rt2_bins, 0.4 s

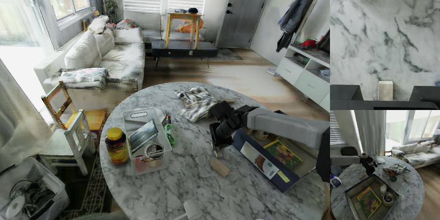R 491 -48 17, 32 -19 -93, -50 -86 0, 22. Camera 295 453 604, 59 -51 -63, -61 -79 6

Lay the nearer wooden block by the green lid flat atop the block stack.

0 119 130 182 128 125 131 201
